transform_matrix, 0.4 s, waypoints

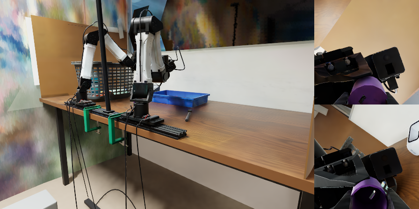R 348 -38 221, 62 78 10, 49 -28 -83, 26. L 353 -14 226, 5 -99 -13, 60 -8 79, 25. Camera -519 -792 242, 74 64 -20, 66 -75 0
right matrix: 0.620 0.487 0.615 0.348 -0.556 -0.281 0.783 -0.038 0.554 -0.827 0.097 0.221; gripper: 0.026
left matrix: 0.797 0.603 0.046 0.353 0.116 -0.078 -0.990 -0.014 -0.593 0.794 -0.132 0.226; gripper: 0.025

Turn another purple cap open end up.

right matrix: 0.615 0.494 0.614 0.348 -0.559 -0.276 0.782 -0.038 0.556 -0.824 0.106 0.223; gripper: 0.020
left matrix: 0.797 0.602 0.047 0.353 0.117 -0.078 -0.990 -0.014 -0.593 0.794 -0.132 0.226; gripper: 0.044
